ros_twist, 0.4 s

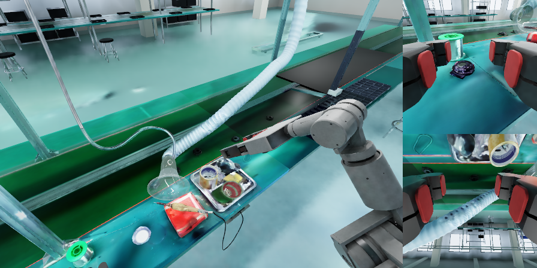R 732 -146 226, 55 39 -74, -59 81 -1, 106. L 329 375 48, 97 14 -17, 14 -99 -5, 89. Base. Camera 134 -1 789, 77 0 -63, 0 -100 -1

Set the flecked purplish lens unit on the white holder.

right_twist: {linear: {x: 0.000, y: 0.000, z: 0.000}, angular: {x: 0.00, y: 0.00, z: 0.00}}
right_gripper: {position: 0.106}
left_twist: {linear: {x: 0.000, y: 0.000, z: 0.000}, angular: {x: 0.00, y: 0.00, z: 0.01}}
left_gripper: {position: 0.084}
cmd_vel: {linear: {x: 0.000, y: 0.000}, angular: {z: 0.000}}
